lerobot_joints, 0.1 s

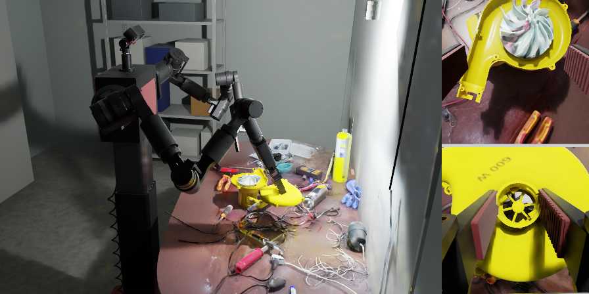R joints -61 59 102 -111 45 110 17, 580 -277 200, 41 14 -90, 32 -95 0, 37. L joints 33 75 -56 -104 -53 86 -22, 442 45 220, 20 -54 -82, -87 -48 10, 84. Camera 516 -1773 904, -10 93 -34, 99 11 0
{"right_j1.pos": -61.0, "right_j2.pos": 59.4, "right_j3.pos": 101.6, "right_j4.pos": -111.2, "right_j5.pos": 44.8, "right_j6.pos": 109.5, "right_j7.pos": 17.4, "right_grip.pos": 43, "left_j1.pos": 33.4, "left_j2.pos": 75.2, "left_j3.pos": -55.6, "left_j4.pos": -104.3, "left_j5.pos": -52.7, "left_j6.pos": 85.9, "left_j7.pos": -22.2, "left_grip.pos": 98}

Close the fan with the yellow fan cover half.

{"right_j1.pos": -61.0, "right_j2.pos": 59.4, "right_j3.pos": 101.6, "right_j4.pos": -111.2, "right_j5.pos": 44.8, "right_j6.pos": 109.5, "right_j7.pos": 17.4, "right_grip.pos": 31, "left_j1.pos": 41.7, "left_j2.pos": 69.7, "left_j3.pos": -62.7, "left_j4.pos": -105.4, "left_j5.pos": -59.1, "left_j6.pos": 76.9, "left_j7.pos": -3.7, "left_grip.pos": 100}
